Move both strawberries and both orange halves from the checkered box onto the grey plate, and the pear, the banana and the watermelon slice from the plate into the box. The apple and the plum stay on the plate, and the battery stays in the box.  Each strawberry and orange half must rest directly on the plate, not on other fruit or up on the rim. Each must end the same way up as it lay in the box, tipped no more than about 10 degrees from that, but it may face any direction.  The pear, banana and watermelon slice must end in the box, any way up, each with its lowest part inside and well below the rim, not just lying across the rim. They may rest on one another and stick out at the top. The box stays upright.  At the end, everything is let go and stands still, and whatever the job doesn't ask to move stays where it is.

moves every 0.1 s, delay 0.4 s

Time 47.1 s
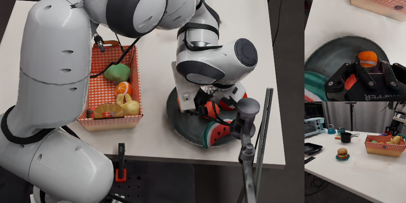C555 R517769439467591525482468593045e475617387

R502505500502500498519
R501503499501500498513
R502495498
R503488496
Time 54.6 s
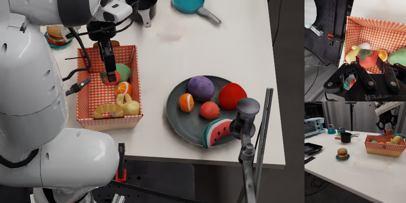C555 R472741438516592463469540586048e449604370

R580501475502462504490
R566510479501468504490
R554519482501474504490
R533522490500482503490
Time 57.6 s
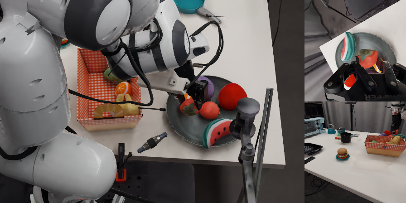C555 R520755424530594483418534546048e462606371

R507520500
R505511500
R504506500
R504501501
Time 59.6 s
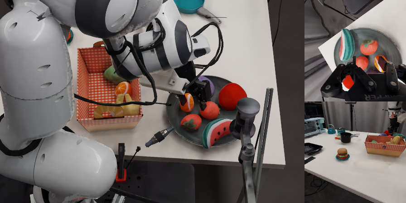C555 R523756428531593481423536552063e463608376

R527499490502515512500
R510503497500508508500
R499504502499503506500
R494503503499500505500
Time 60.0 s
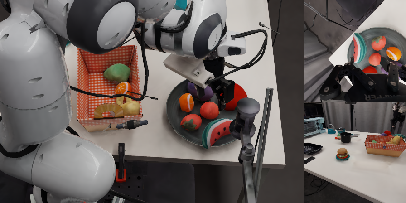C555 R537746420509597479438522575072e465607370

R492501503500500505500
R492499503500500505500
R492499503500500505500
R494499502500499503500
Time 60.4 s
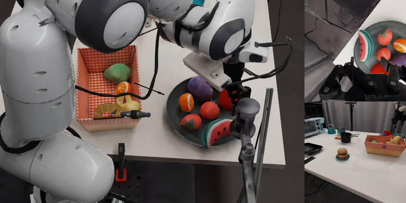C555 R542747418504598479442520579072e468608373

R496499501
R498500499
hold
hold
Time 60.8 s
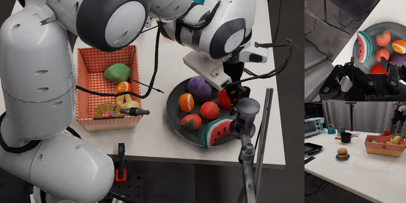C555 R540747419501598479442518579072e468608373

hold
hold
hold
hold
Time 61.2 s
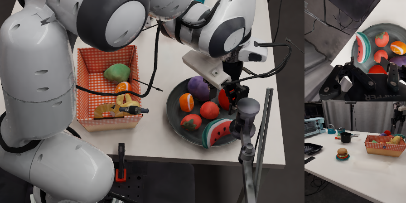C555 R540747419501598478441518579072e468608373

hold
R500506499
R501513498
R502529495
R504543492
R504550491
R504551491
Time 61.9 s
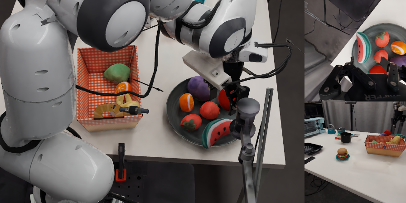C555 R540747419500598478441518579072e468609374

R503544493
R502536495
R502527497
R501520498
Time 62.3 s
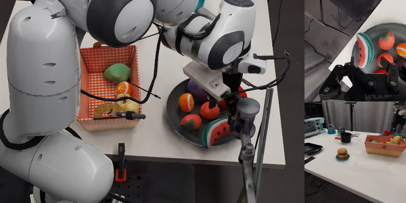C555 R540758416500598478441518579072e472612379

R502513499
R502507500
R502504501
R502502501
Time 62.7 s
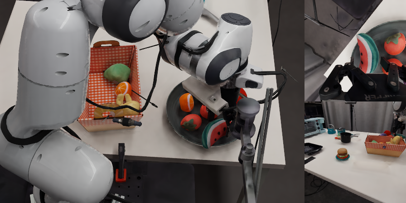C555 R540768414499597477441518579072e475616384

R501502501502500499460
R501501501502500499460
R500501500501500499460
R499501500501500500460
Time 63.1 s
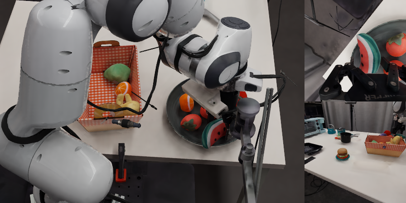C555 R540769414500597477441518579072e476617385

R499500499500500500460
R499499499500501500460
R499491501500501500460
R499484503500501500460
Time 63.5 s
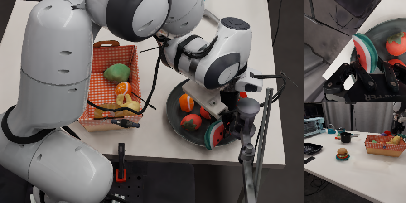C555 R540769414500598479441517579043e476617385

R499468506
R499452509
R493442512499504500490
R489438514499507499490
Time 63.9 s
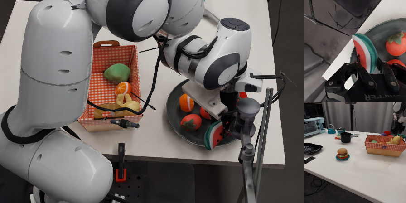C555 R540769414500598479441517579043e476616384

R468444519499523498490
R449453524499537496490
R431465527498549495490
R419475529498555495490
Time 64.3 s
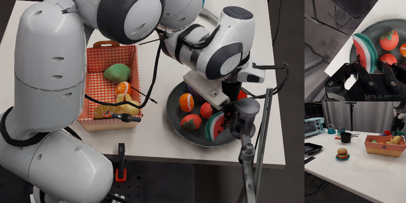C555 R540758419499598481443515581043e472612379

R414480529498559495490
R414482528498561495490
R415482527497562495490
R416481527496562495490
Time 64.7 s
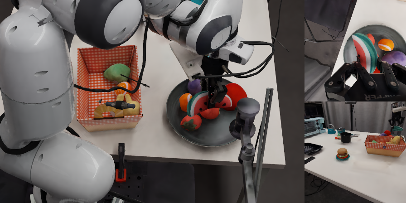C555 R524747428496598483482516597043e464607372

R416481527495562496490
R417481527494562496490
R419481526494561497490
R422482525493559498490
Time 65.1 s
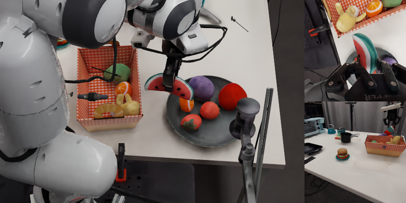C555 R500744439492599486542516590043e457604368

R432484521493552499490
R442485517493545500490
R459487513494534500490
R471488510495525500490
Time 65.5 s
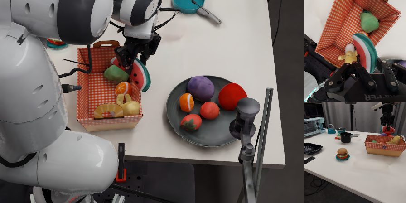C555 R478741447488599488582516555043e453603366

R483490505496516500490
R489491502497510501490
R493492500497506501490
R494492500498504501490
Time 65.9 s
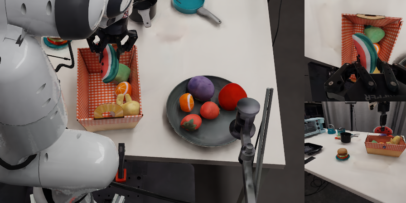C555 R461738453484598490598517513043e450603366

R494492500498503501490
R494492500498502501490
R495493500
R497495500
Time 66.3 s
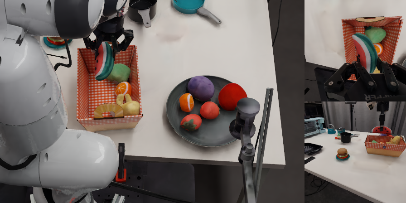C555 R459738454484598491598517507043e450603366

R499498500
hold
hold
hold
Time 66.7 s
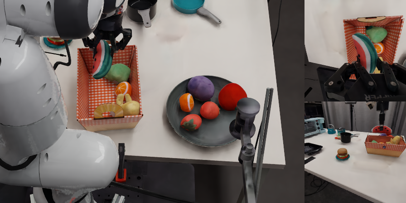C555 R458736454483598490598518505043e450603365

hold
hold
hold
R499508499
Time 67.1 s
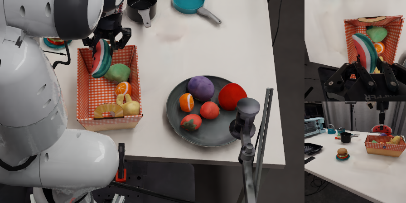C555 R458736454483598489598518504043e450603365

R499515499
R497533498
R496550498
R495562498
R495567498500497499490
R496563499501497499490
R496556500501497499490
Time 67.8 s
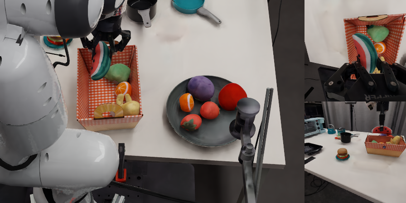C555 R457741453482598489598519503043e450604369

R497547501
R497539501
R498530502
R498524502
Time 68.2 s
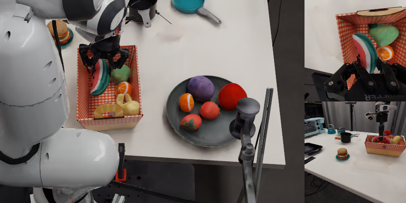C555 R455758452482598488598518503043e450608380

R499516504e495508514
R500510505e495506509
R501506505502498500490
R502505505502498499490
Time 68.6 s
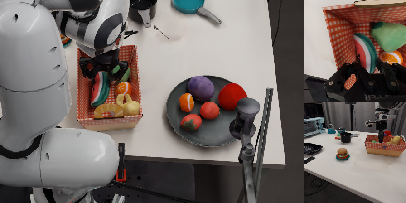C555 R454767450483598487598518504043e449612387

R503504504502498499518
R503504503502498499518
R503503502502499499518
R502502500501499500512
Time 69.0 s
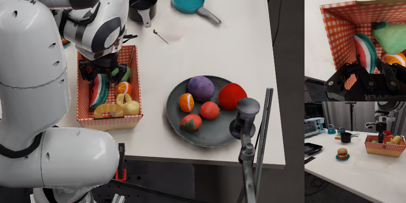C555 R454769451482598487598518504043e448613389

R502493500
R503485501
R505469502
R506454502
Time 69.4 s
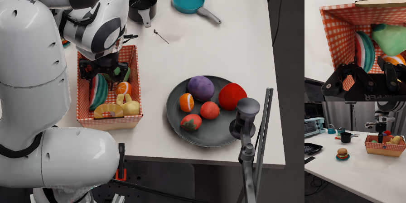C555 R454769451483598489598518505059e448613389

R506449500500495500500
R505450498500492500500
R503460494501479501500
R502470491502466501500
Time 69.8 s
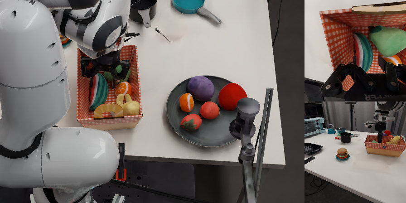C555 R456766453483598490598518506061e448611387

R502479490502453503506
R502485489503446504506
R502488490502442505506
R503489490502440505500
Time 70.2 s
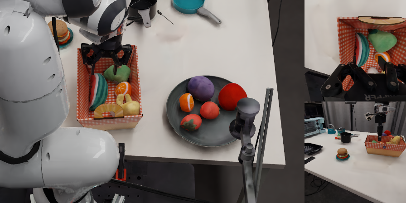C555 R457755455483598490596519519061e449608380

R503489491501439506500
R503489491500439506500
R504489491498439506500
R505490491497439506500
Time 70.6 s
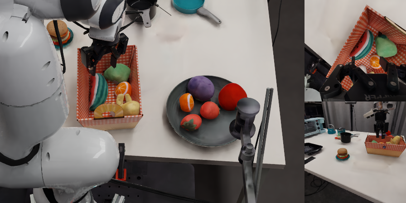C555 R457751453486598485567521571067e449607377

R505492491496439505500
R506493492495439505500
R506495492494439504500
R507496493493439503500
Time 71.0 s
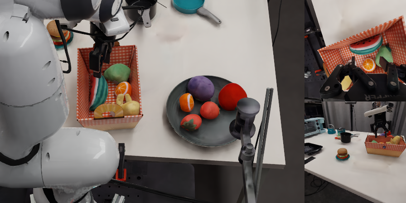C555 R456750452490597479511522597067e449607377

R507497493491439502500
R507497493491439501500
R507497494490439500500
R507496495491439499500
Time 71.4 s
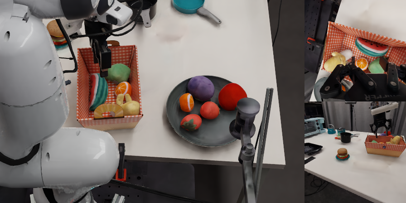C555 R456748451500596473451523584067e448607378

R506496495491439497500
R505496493491439496500
R505496492492439495500
R504495493494438495500
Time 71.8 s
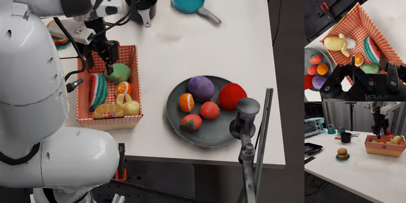C555 R457748450516595471411526537067e446607378

R504493493496441494500
R503491492497443494500
R502490491498450494500
R502490491499455495500
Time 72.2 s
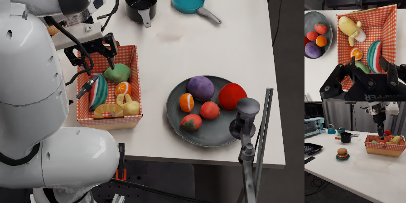C555 R458749450535591478408529476067e445607377

R501490492500466496500
R501491493500475497500
R502491495501485498500
R502492496502491499500
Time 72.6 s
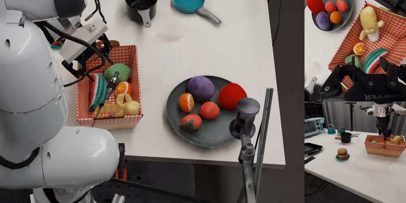C555 R458749450546589497434531432067e444605372

R502493497502494499500
R503493498502496499500
R503494498502497499500
R503494498502497499500
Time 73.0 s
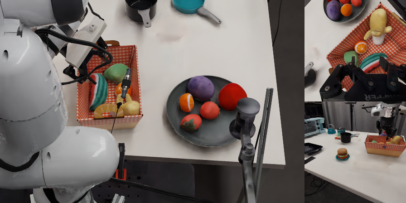C555 R458748449547588504448531421067e444604369

R503494498502498499500
R503495498
R502497498
hold
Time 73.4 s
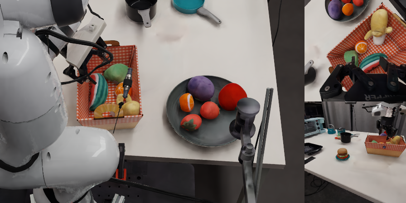C555 R458748449548588505451532419067e444603367

hold
R498502501
R499502502
R499502501
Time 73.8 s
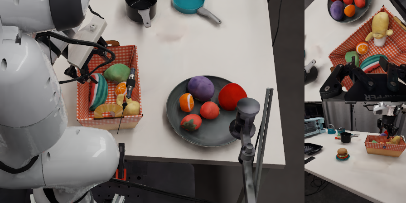C555 R459746448548587507452533419067e445603365

R500502501
R500502501
R500502501
R500502501
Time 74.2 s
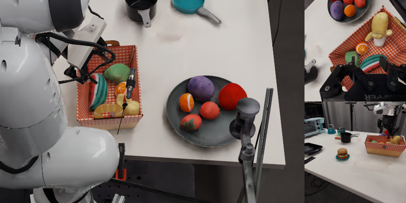C555 R458746448548587507452533419067e445603365

R500502501
R500502502
R500501502
R500500502
